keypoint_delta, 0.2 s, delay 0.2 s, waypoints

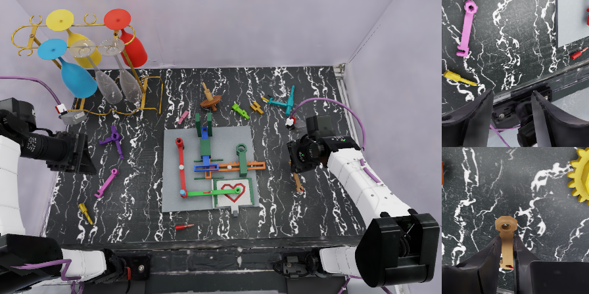R 259 764 230, -16 96 23, 95 9 30, 14. L -360 638 186, 34 93 16, 94 -32 -14, 42. Camera 839, 1 93 37, 100 -1 0

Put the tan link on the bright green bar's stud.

R483483478477472550451476538 L557490484560441508572479516
